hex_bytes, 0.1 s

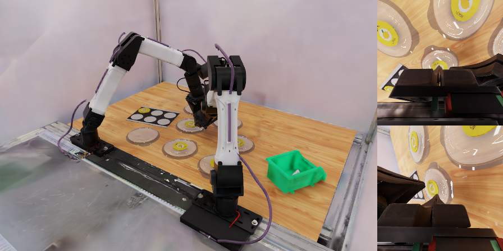R 40 586 1073, -11 63 77, 55 69 -48, 0. L 35 562 1121, 30 94 14, 46 -1 -89, 0. Camera 621, 0 49 87, 100 0 0

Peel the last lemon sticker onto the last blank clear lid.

8007D77F47FA7FB7EAFF27F87CE7D280D7F37EDDA2
